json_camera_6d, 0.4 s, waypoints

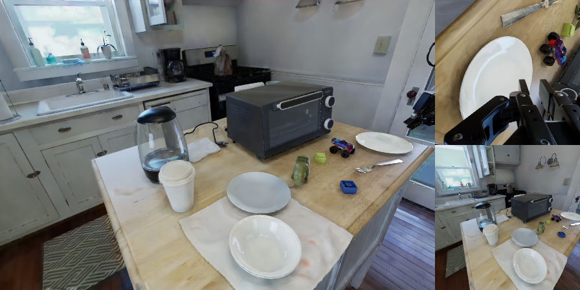R 652 -72 708, -68 64 36, -74 -60 -32, 20. Camera 404, -6 -89 -46
{"arm": {"position": [0.652, -0.072, 0.708], "rotation": [-0.015, 0.483, -0.876, -0.736, -0.598, -0.317], "gripper": 0.020}}

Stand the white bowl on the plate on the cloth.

{"arm": {"position": [0.568, -0.037, 0.648], "rotation": [0.010, 0.481, -0.876, -0.846, -0.463, -0.264], "gripper": 0.020}}
